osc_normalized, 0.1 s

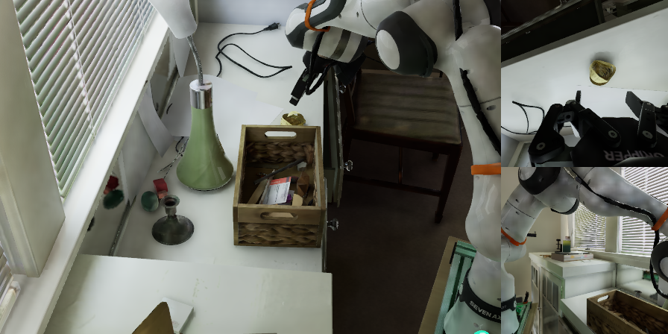R 568 -483 99, 35 -4 -94, 3 100 -3, 79. Camera 113 862 1004, 31 -71 -63, -91 -41 0

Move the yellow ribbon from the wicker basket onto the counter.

done
